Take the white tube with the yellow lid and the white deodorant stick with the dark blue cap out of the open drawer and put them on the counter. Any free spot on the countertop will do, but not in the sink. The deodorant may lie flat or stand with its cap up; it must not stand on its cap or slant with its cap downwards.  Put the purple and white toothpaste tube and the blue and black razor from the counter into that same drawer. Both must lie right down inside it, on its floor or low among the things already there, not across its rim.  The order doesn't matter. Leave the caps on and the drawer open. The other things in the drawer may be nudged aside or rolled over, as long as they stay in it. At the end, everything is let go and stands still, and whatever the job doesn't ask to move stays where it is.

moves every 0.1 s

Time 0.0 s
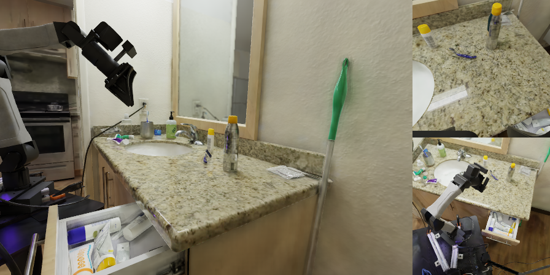C509 R441500422572568514522496402073

R501503492500504502470
R502506484500509503470
R504514468499518508483
R506523454499526513505
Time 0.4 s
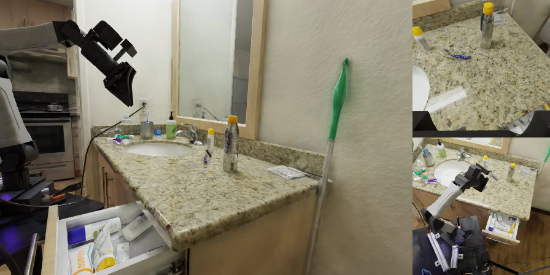C509 R442500417572569508514497401044

R506532443500532519500
R503540439502535522500
R499542438504536523500
R497540439505537523500
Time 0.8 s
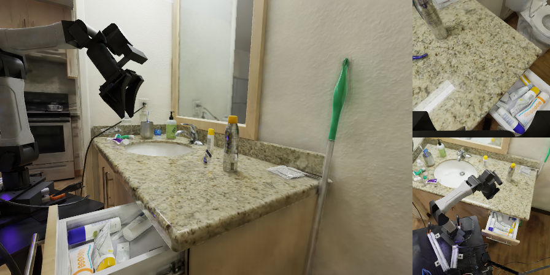C509 R445510397558580486479498402045

R497537440507537521500
R497536441509537520500
R495537442511536520500
R495537444512536519500
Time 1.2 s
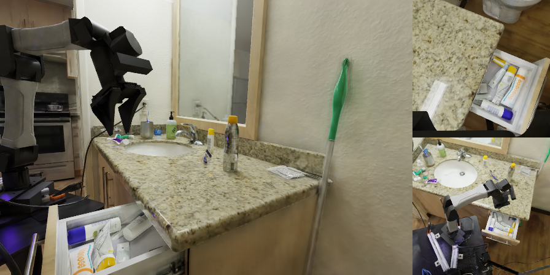C509 R447520376536590476445500417045

R497540449513535518500
R498542453515534517500
R500543462514530514500
R501543470514526512500
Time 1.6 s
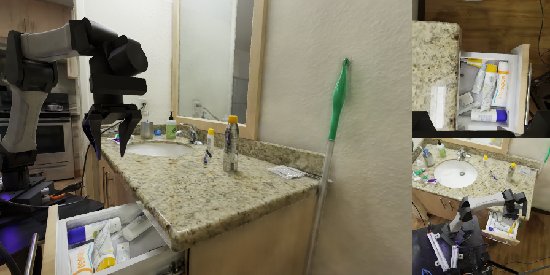C509 R449531358516596477420499440045

R500536484512519509500
R501528493510514507500
R499517501507509505500
R498510504505505504500
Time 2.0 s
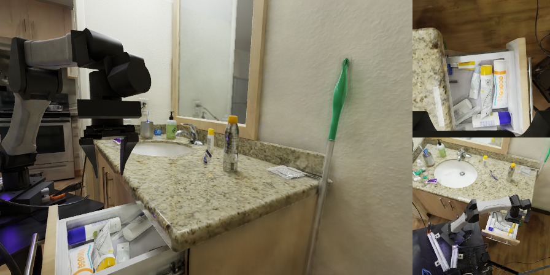C509 R450538354509598481413499451045

R496508504504503503500
R495508504504502503500
R495509504504502503500
R495509504504502504500
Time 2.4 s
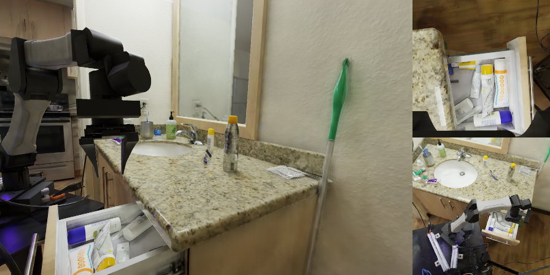C509 R450538354510598482412500452045

R495509503504502504500
R495508502503501504500
R497506500
hold
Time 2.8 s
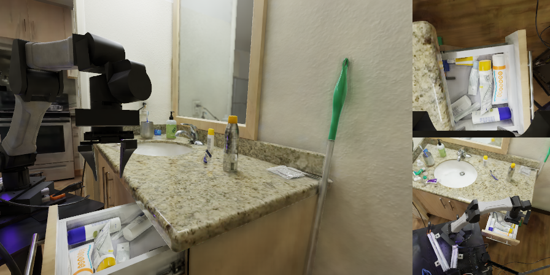C509 R449540355506599485412498453045

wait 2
R501499499
R501499499
R501499499
R502499499
R501499499
R501499500
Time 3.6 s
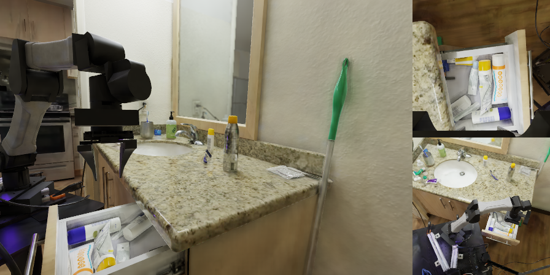C509 R449540355506599485412498453045

hold
hold
R501510499500499498500
R501521498500498497500
R499537498501497496500
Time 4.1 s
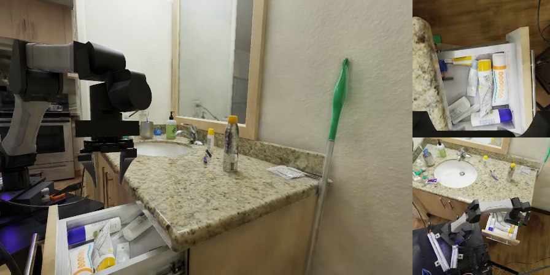C509 R448547355504599487412497453045

R499542497501497493500
R503540495499496489500
R508538492498495486500
R513535491497495485500
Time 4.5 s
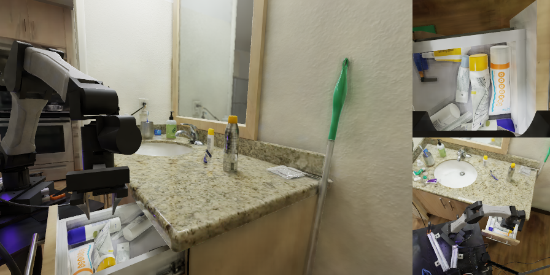C509 R443565356504600492413499451045

R514534491497495486500
R515527492497496487500
R513523493497496489500
R512523494498497492500
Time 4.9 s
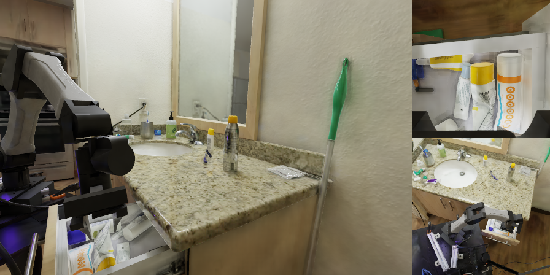C509 R445575354513599491414506449045

R508526496498497495500
R506527499499498497500
R502528501
R501525502
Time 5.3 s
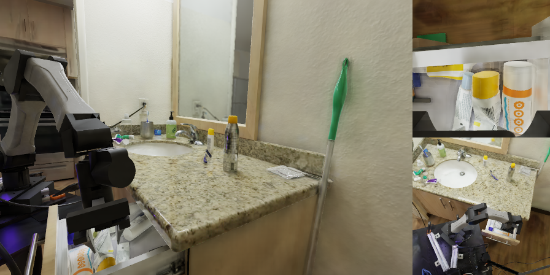C509 R447581353516598490415508449045

R501522502
R501515503
R500511503
R499507504
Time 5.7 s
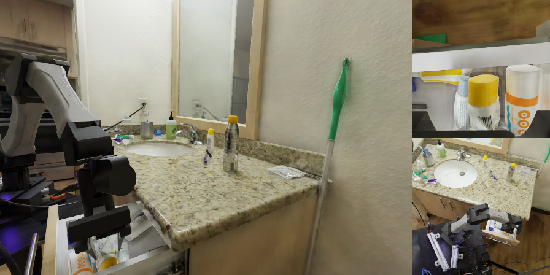C509 R448584353517598490415509449045

R498506504
R498506505
R497506505
R497505504
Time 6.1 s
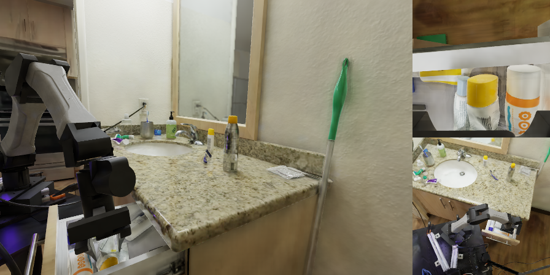C509 R447585353517598490415509449045

R498504503
R499502502
hold
hold
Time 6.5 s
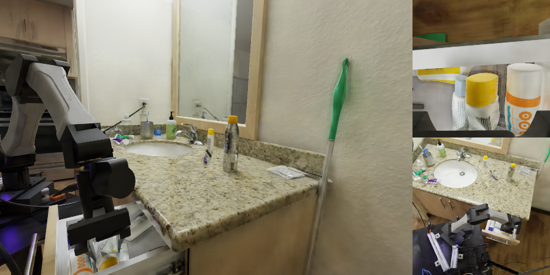C509 R447586353517598490415509448045

hold
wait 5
R499500500500500500460
R499500500500500500460
R499500500500500501464
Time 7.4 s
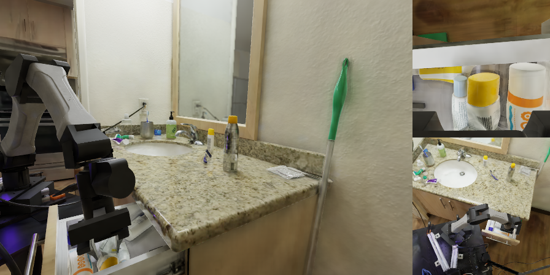C509 R447586354517598491415510448036

R498500499500500501465
R498500499500500501465
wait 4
R501493499
R503486498
R503469498499499500490
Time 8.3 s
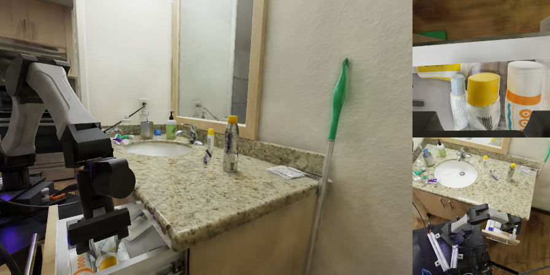C509 R447585354515598491415509448036

R505453497499498499490
R504429499499497498490
R503407502499495497490
R505389504498494496490
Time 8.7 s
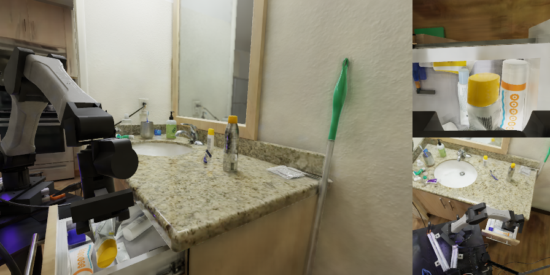C509 R447571353512599492417506445036

R506382506498493494490
R519399524496493494490
R527420542495492496490
R539452559493493497490
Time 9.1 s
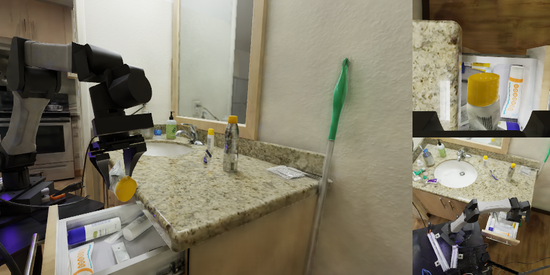C509 R457541358521597487423508436036

R549476565492495497490
R548501555493499499490
R544512541494502499490
R533516524497504500490
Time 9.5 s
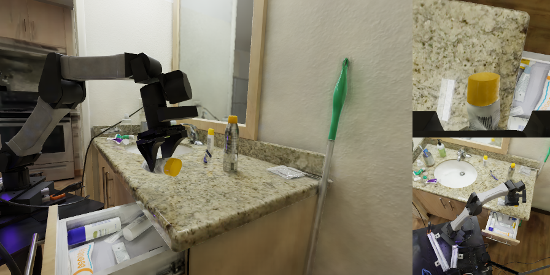C509 R473543379522596484431504428036

R523513511499505500490
R515511502501505500490
R510512501503504501490
R506510501504503501490
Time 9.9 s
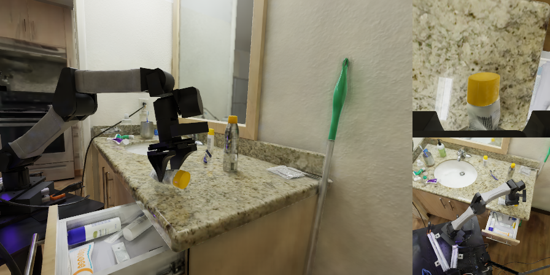C509 R477550381517597484430501429036

R505508502504503500490
R504503501504503499490
R506499501504503498490
R506497500504503497490
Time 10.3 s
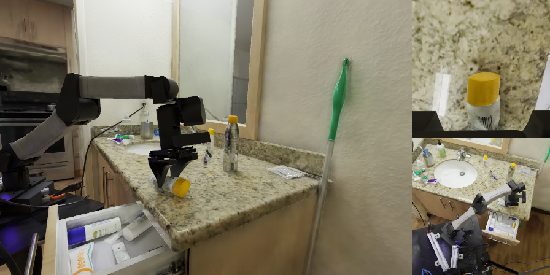C509 R476554382513598486430499429036

R507495499503503496490
R505493499502503496523
R506493499502503496523
R506493499502503496522
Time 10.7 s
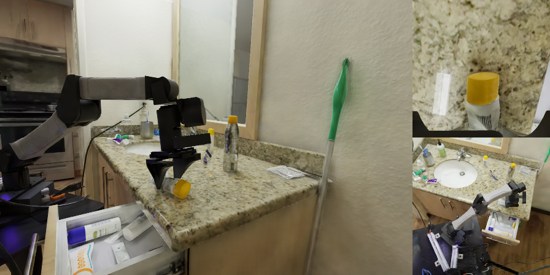C509 R477554381513598487429500429057

R506493500502503496500
R505493499502503496500
R505493499501502496500
R505494499500501497500
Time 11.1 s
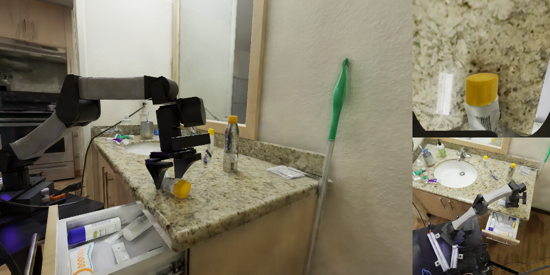C509 R477554381514598488428502431058

R504494500
R503494500
R501497501
R500498501
R500498501
R500498501
R500498501
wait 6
R499488499498498497500
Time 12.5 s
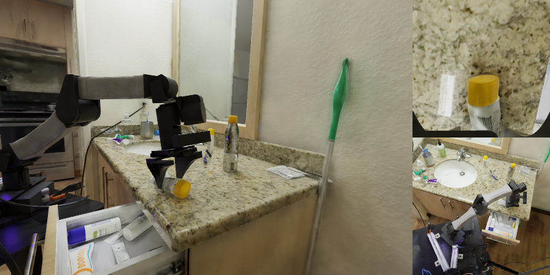C509 R478553381516598488427503431058

R499477499497497495500
R497454498493494490500
R497436496490491485500
R483442490491480484500
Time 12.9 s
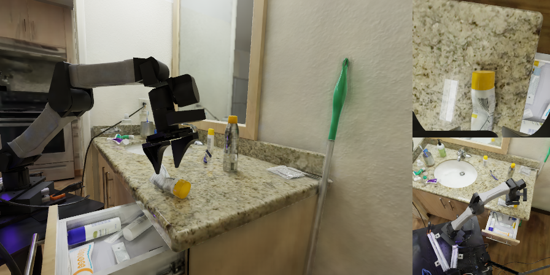C509 R476540381526595485431507428058

R472456483493470485500
R462483477496462489500
R463502470499458490500
R463514468500454492500
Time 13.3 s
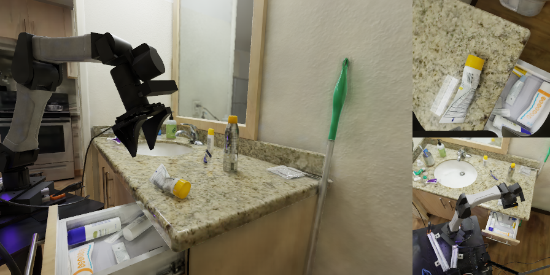C509 R461531375539592493458511410058

R462517473502451493500
R462514478503449493500
R459513481504448492500
R459520485506451493500
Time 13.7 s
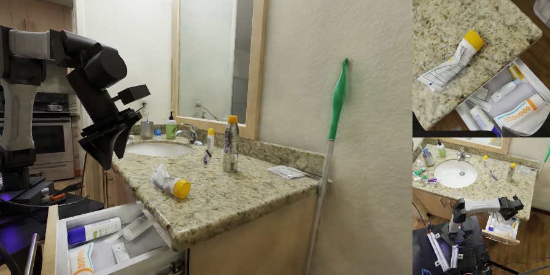C509 R448535365544589514499516401058

R458529490508453495500
R464540496510458497500
R470549499511463498500
R477559501513469500500
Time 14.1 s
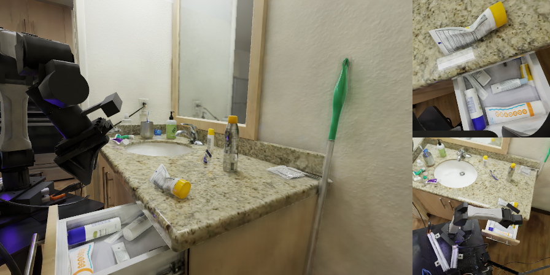C509 R438543361539585534535520409058

R481564501514473501500
R486553502512479501500
R490541503510484500500
R493525505507490500500
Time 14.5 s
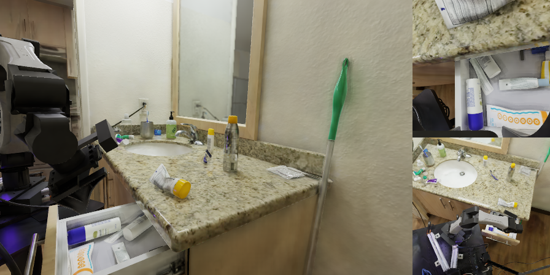C509 R434556360531582548551528419058

R495516505505494500500
R495513505505497501500
R494512505505498502500
R494512505505499503500
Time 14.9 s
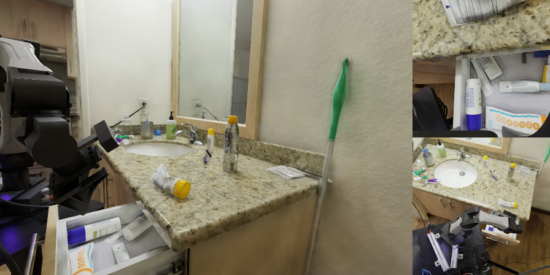C509 R435557360531581549555527421058

R494512505505499503500
R494512505505500503500
R495509504504500503500
R498504502
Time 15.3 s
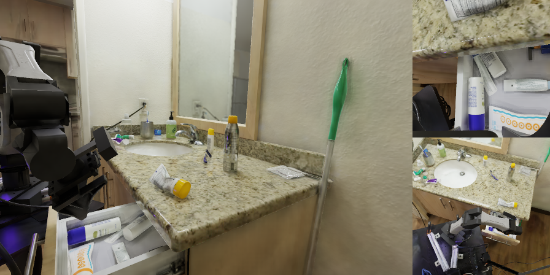C509 R433560361529580553555532422058

hold
R502498499
R502498499
R502498499
R502498498
R502498498
R502498498
R502499498
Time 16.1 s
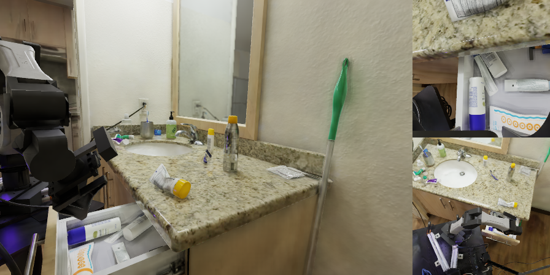C509 R433560361529580553555532423058

hold
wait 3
R504508504
R508516508
R513526513
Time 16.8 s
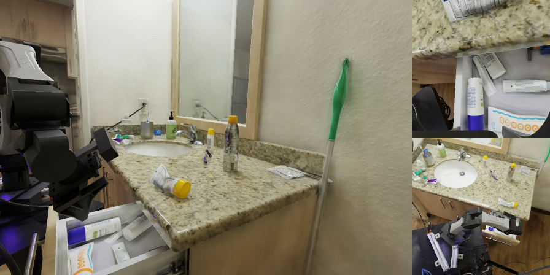C509 R434561361529580553555531422058

R515533518
R516536519501501500500
R516534517
R511529513500503499500
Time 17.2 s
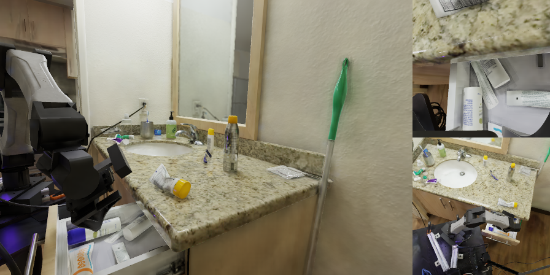C509 R438571367528580554555533423058

R507524511499503499500
R502520511
R498517511
R496514512
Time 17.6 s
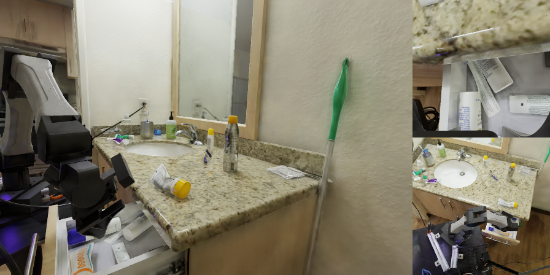C509 R438577370528580553554533422058

R496511512
R498508510499501498495
R500505508498500497495
R503503504496500495495
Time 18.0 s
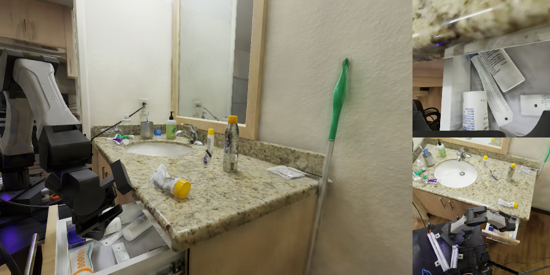C509 R436581373528579554553534422051

R505503499494500494500
R505504498493500494494
R506503496492500494500
R505499496493500495500
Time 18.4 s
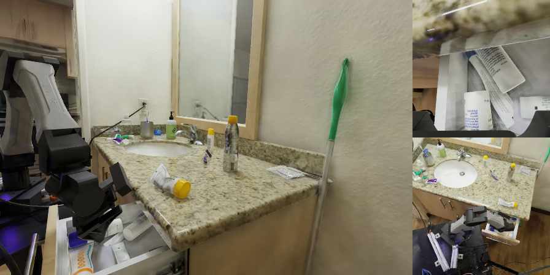C509 R436584373531579552554531422044

R504498497494500497500
R504498497494500497500
R504498497495500498500
R504498497495499497500
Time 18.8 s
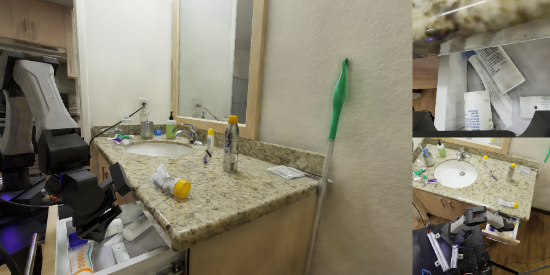C509 R436584373531580552554530421044

R504498497495499498500
R504498497495499498500
R503498497496500498500
R501497497
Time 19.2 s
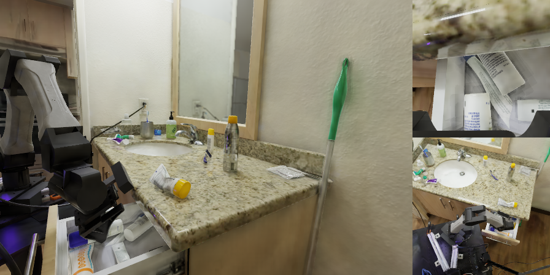C509 R438584372533581548555525421044

R499497498
R498498499
R497499501
R497499501
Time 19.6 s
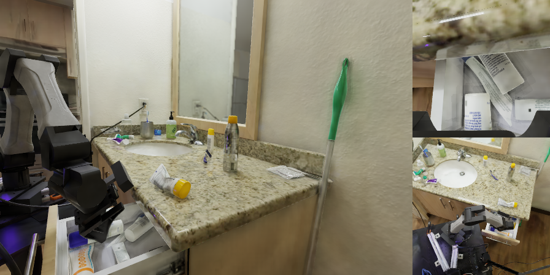C509 R438583372533582547555524420044

R498499502
R498499502
R498499502
R498499502
R498499502
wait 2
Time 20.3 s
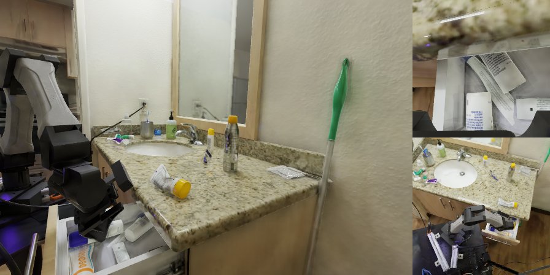C509 R438583372533582548555525420044

hold
hold
hold
R500500500501500500460
R500501500501500500460
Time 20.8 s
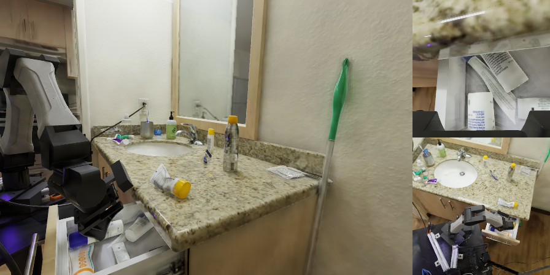C509 R437583373532581548555525420034

R501501500500500500466
R502501499500500499466
R501500499500500499467
R501500499
R502490499
R503479498
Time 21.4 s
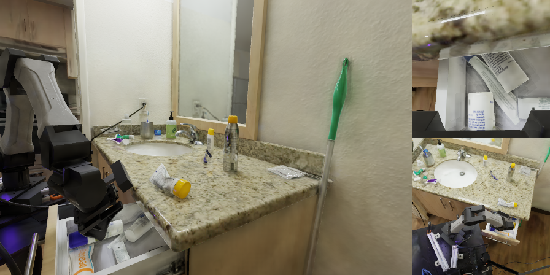C509 R437583373532581548555526420034

R503464498
R505452496
R503438496497500497490
R498432499496499497490
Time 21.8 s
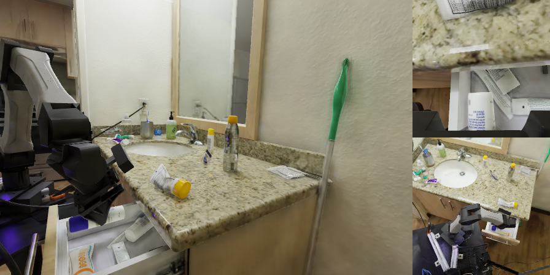C509 R439569371534581547555523420034

R492427502495499497490
R489425503495499498490
R491426509494499498490
R494428515494499498490
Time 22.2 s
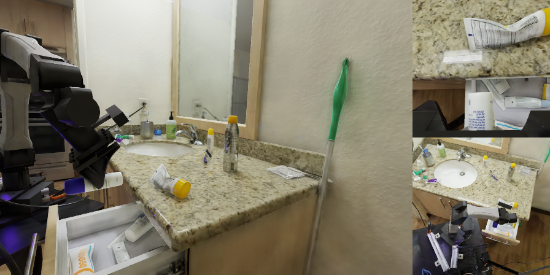C509 R438545371540582541557513419034

R507443536493500498490
R519456556493500498490
R529475571494501498490
R538487573493503497490
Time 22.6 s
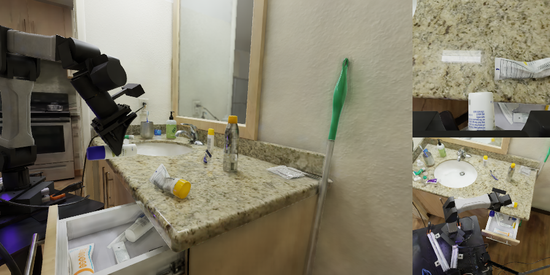C509 R444532391539584537562506422034

R540499569494507495490
R539506568494509495490
R532515563497509496490
R528522558498509497490
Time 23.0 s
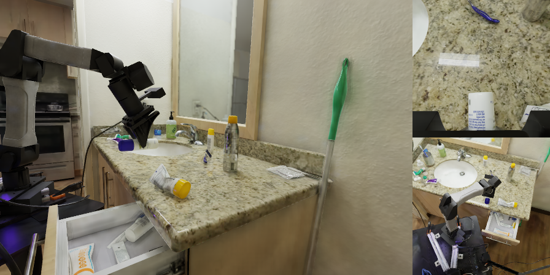C509 R453533416542584533563499423034

R524531542499509498490
R521537529499508499490
R519537516499507499490
R518533511499506499490
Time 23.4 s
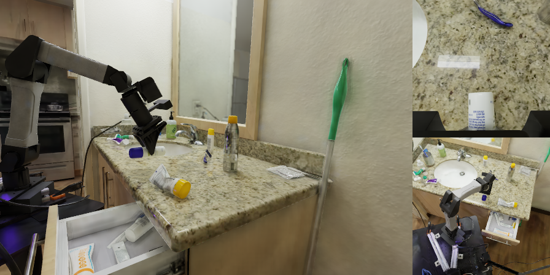C509 R456542426543585531560499420034

R517527508500504498490
R515524507500502498490
R512521505
R510519504
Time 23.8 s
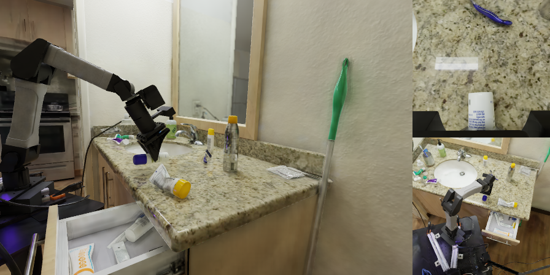C509 R459547427544585530558498418034

R508515503
R506512503
R505510503499501500533
R504510503499501500533
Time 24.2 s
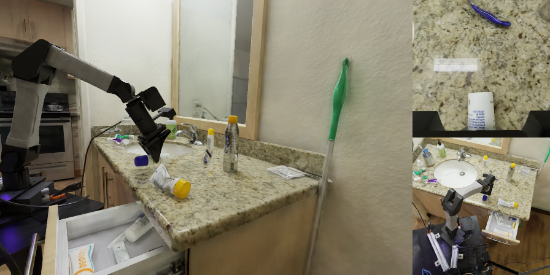C509 R460548428546584530557498418045

R503510503499500500531
R501510501499500501511
R499510499
R498506499
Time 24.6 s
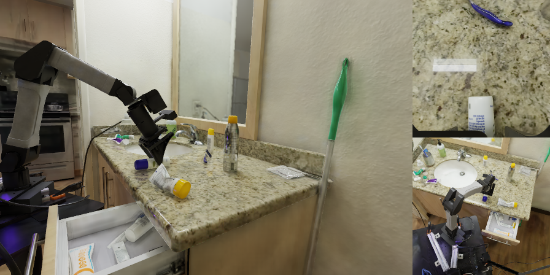C509 R461551428545584529558497418066

R499502499
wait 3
R499488500501498500500
R499476500501497500500
R496453504501491499500
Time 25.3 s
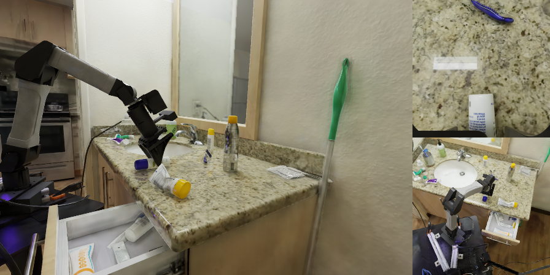C509 R460549428544585529558498418066

R495432509501485497500
R483438526502474496500
R467454539502466498500
R452477552501460501500
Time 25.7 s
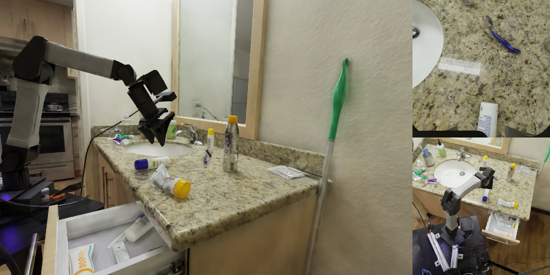C509 R459534436541583539574495433066

R448488558501457501500
R451489557502457499500
R454487555504458498500
R454487554504459497500
